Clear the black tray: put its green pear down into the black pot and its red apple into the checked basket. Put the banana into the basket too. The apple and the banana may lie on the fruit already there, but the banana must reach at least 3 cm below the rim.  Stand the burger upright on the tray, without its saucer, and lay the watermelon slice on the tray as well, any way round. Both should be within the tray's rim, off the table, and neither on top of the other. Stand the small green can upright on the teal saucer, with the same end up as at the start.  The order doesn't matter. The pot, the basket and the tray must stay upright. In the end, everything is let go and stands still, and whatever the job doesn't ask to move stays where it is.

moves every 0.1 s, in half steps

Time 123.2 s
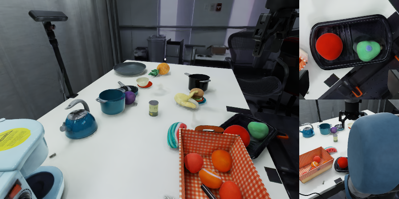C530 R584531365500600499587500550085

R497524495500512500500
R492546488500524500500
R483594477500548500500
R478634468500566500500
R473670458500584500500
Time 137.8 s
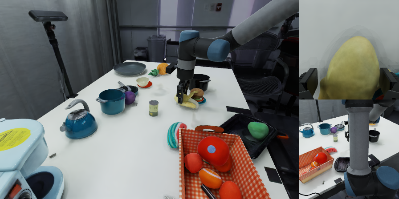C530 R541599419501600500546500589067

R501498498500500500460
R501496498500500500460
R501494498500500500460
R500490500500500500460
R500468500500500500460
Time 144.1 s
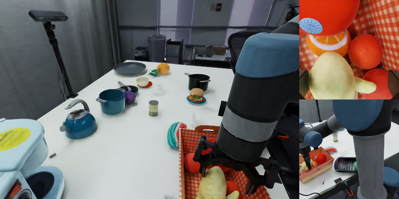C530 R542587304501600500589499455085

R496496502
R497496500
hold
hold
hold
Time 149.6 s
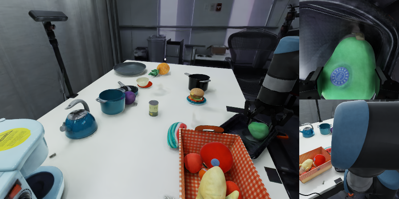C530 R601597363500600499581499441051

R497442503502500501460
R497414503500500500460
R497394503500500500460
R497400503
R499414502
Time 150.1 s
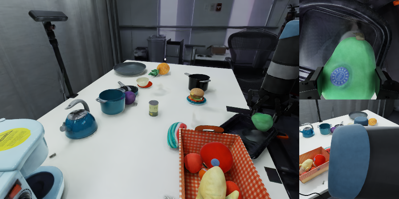C530 R601585363500600499581499441051

R499440502
R499462502
R499478502
R497486503
R497492503
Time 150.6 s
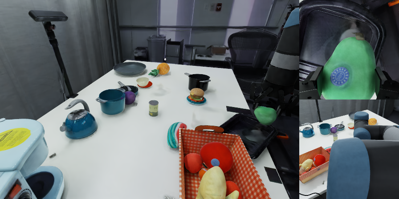C530 R601579363500600499581499441051

R497496503
hold
hold
hold
R500504500
R501504498
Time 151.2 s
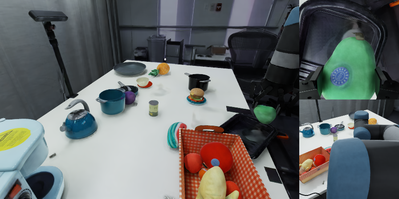C530 R600579364500600500581500441051

R501504498
R501504498
R501504498
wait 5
R494486519
R489472538
R472464587
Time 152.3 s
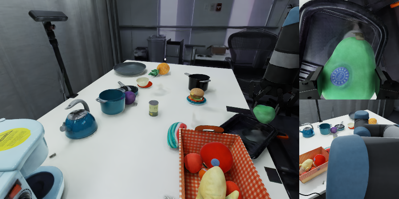C530 R600578365500600499581499441051

R459458631
R446462670
R437464699
R434470715
R432472726
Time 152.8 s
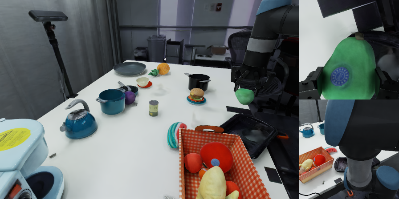C530 R592573389500600499581499442051

R430474731
R429474732
R429474732
R429474732
R429476732
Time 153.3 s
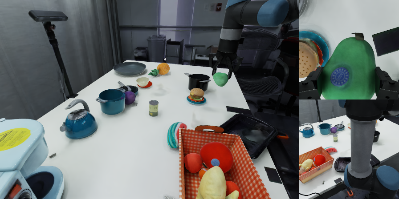C530 R581569423500600499581499442051

R430478731
R436486712
R443492694
R457504648
R471514607
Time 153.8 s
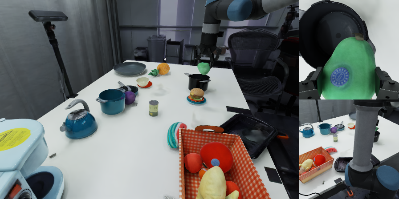C530 R572568452500600499581499442051

R484512568
R492510540
R496504523
R498500514
R499498510
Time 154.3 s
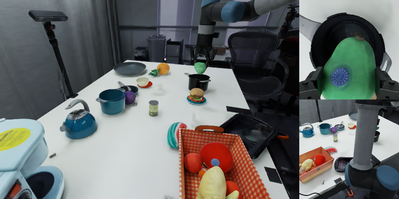C530 R570570458500600499581499442051

R501496508
R502496507
R502498504
hold
hold
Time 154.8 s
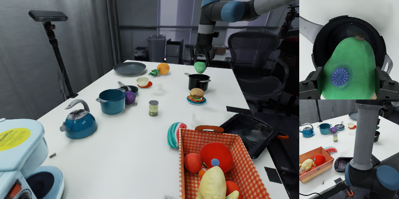C530 R570569459500600499581500441051

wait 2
R502520501
R502542504
R502566504
R503586503
R503590500
R501588498
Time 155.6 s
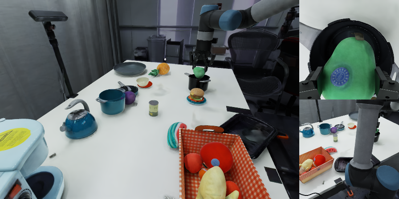C530 R570578460500600500581500441051

R503574497
R501562496
R501546496
R501536496
R501524496500500500514
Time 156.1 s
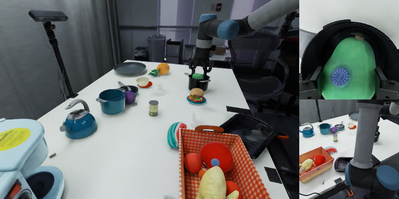C530 R570586461500600500581500441051

R501516496500500500506
R501510496500500500506
R501508496498500499506
R501506496
R501504496
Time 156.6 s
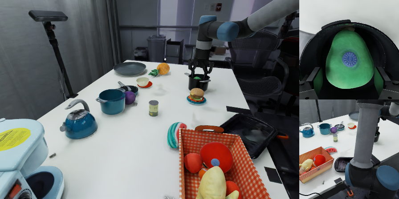C530 R570588460500600500581500441057

R501504496
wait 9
R500476500
R500454500
R485430471502498501500
R470410443502496501500
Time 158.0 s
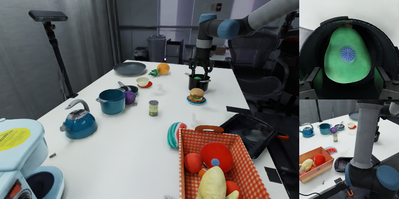C530 R570585459501600499581499441057

R448424397502492501500
R430444360502492501500
R420472333502490501505
R413492316502490501505
R411506309502488501506
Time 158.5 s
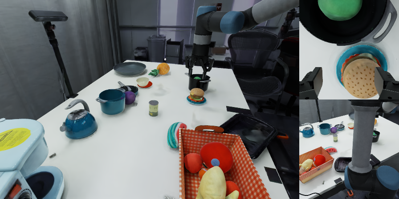C530 R560578438501600499584499445059

R408512307502488501506
R408516304502488501500
R408516304502488501500
R408518304502488501500
R408518304502488501500
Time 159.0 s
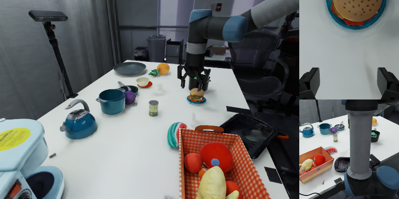C530 R546581409501600499587499450063

R408518304502488501506
R408518304502488501506
R409518305502488501508
R411520307500488500508
R419518327500490500500
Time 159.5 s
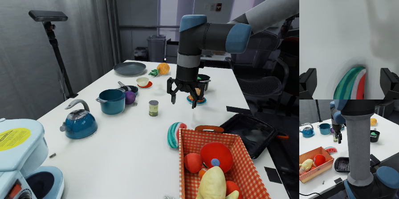C530 R532584379501600500590499456070

R428516348500492500500
R443510385502494501500
R457506418
R471502448
R481500473
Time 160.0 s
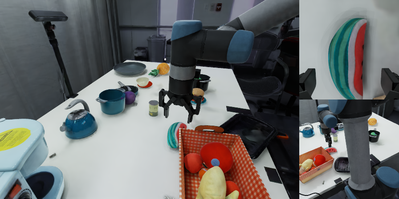C530 R525586362501600500591499459071

R488498487
R491498495
R493496499
R493496502
R495496503
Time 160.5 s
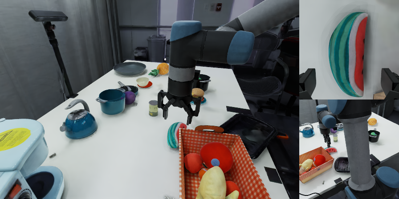C530 R524586361501600500591500459071

R496496502
hold
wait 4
R503522505498506499500
R505544510498514499500
R506570511498514499500
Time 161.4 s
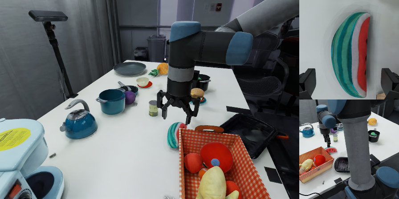C530 R523588361500600500590500457071

R506588511498512499500
R506584508500508500500
R505576504
R506558502
R504544501
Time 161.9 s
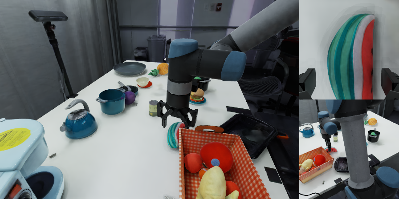C530 R524599362500600500589500454071

R504528501498500499490
R504518501498500499490
R504508501498500499484
R504504501498500499485
R504498501498500499460
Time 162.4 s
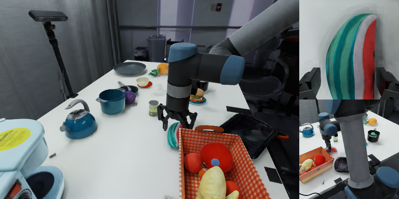C530 R524601362500600500589500454058

R504496501498500499460
R504492501500500500460
R503488503500500500460
R503466503500500500460
R503444503500500500460
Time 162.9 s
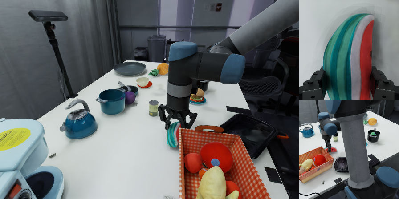C530 R524599362500600500589500454043

R503416503500500500460
R502394501
R500400503
R500414503
R500440503
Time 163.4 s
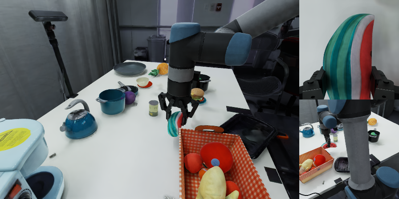C530 R524587362501600500589499454043

R500462503
R500478503
R502486501
R502492501
R502496501
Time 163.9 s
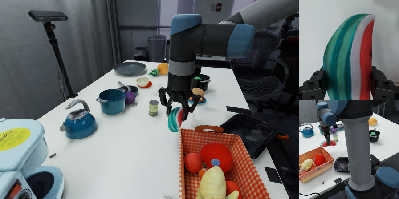C530 R524583362500600500589500454043

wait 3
R500504500
hold
R500504500
R500504500
R503504500
R503504500
R503480500
R504454498
R525412498
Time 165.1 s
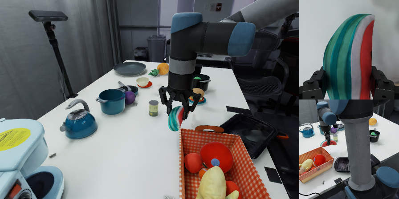C530 R525581362501600500589499454043

R544374495
R593374490499488502490
R635388484500478503490
R673426480500470503490
R700462477502466501490
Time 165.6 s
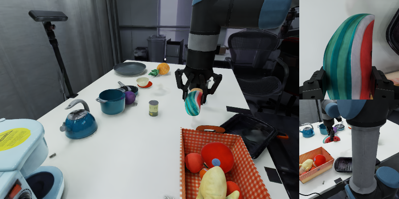C530 R539565361500600500592500461043

R711502473500462500490
R714532473500460500490
R694580474500466500490
R671616476500472500490
R626646482500480500490
